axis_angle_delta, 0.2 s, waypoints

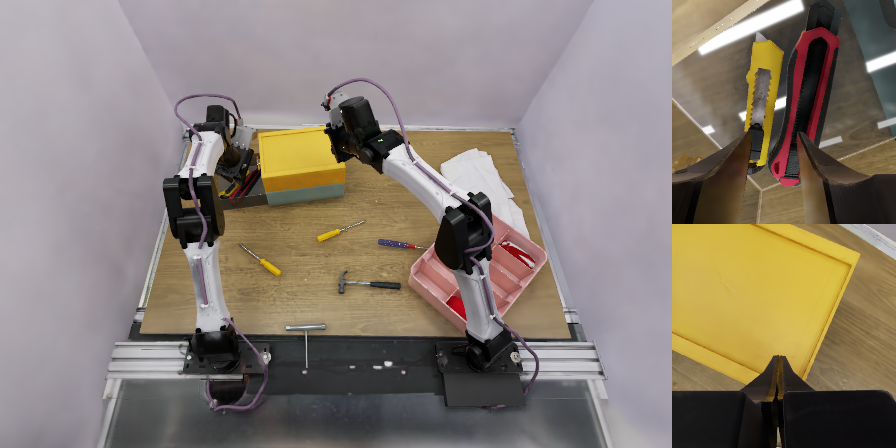R 508 47 197, 68 46 -58, 56 -83 0, 0. L 514 338 48, 32 -12 -94, -36 -93 -1, 34. Camera -156 50 961, 49 -1 -87, 0 -100 1

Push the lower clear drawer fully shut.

right position: 0.0 0.0 0.0; rotation: 0.68 0.34 0.64 0.7
left position: -0.1 0.0 -0.1; rotation: -0.28 -0.89 0.36 0.8; gripper: 3.3
